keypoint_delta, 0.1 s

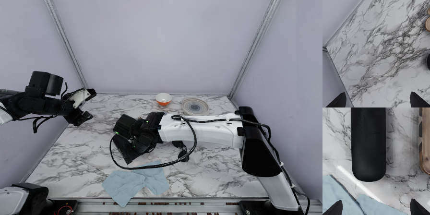R -105 489 288, -32 91 27, 76 8 64, 83. L -337 369 413, 13 72 68, 71 41 -57, 81. Camera 571, 1 64 77, 100 -1 0

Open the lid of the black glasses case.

R493479506477485499479496509 L500500500503502497497498503
